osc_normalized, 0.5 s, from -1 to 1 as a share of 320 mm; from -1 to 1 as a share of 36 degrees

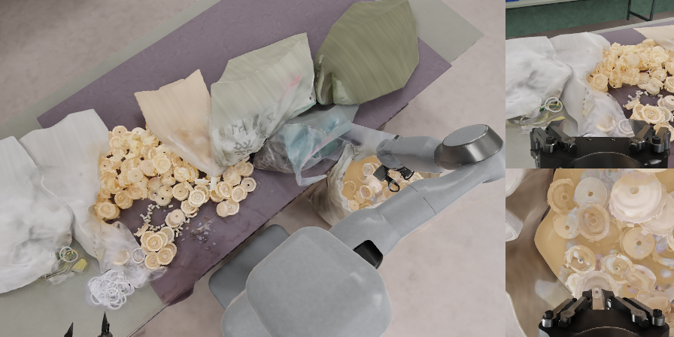R 6 -705 -35, -32 -42 -85, 94 -2 -35, 12. L 303 449 243, 78 -30 -56, -37 -93 -2, 88. Camera 121 6 1201, 23 -19 -95, -64 -77 0

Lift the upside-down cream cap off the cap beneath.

[-0.001, -0.001, 0.024, 0.000, 0.000, 0.000, 0.49, 0.000, 0.000, 0.000, 0.000, 0.000, 0.000, -1.00]
